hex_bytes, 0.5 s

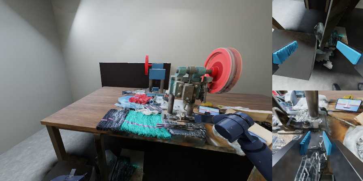R 463 407 559, 12 60 79, 99 3 -17, 27. L -396 773 437, 3 69 72, 100 -3 -2, 92. Base. Camera 463, 0 31 95, 100 -1 0

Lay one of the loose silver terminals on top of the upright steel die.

7DF8C39B57DD89A7ABB65800800800800800800016800800800
